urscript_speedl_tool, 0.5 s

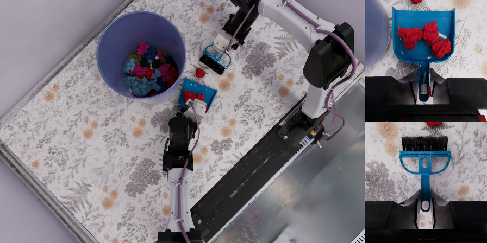R 159 890 320, -30 89 -34, -82 -6 57, 18. L 19 937 59, 25 68 70, 93 4 -37, 21. Camera 970, 0 100 4, 100 0 0

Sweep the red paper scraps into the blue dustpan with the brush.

speedl(in_tool([0.000, 0.003, 0.003, 0.01, 0.00, 0.00]), a=5) # right
rq_move(255) # right
speedl(in_tool([-0.003, 0.001, 0.001, -0.01, -0.02, 0.01]), a=5) # left
rq_move(255) # left
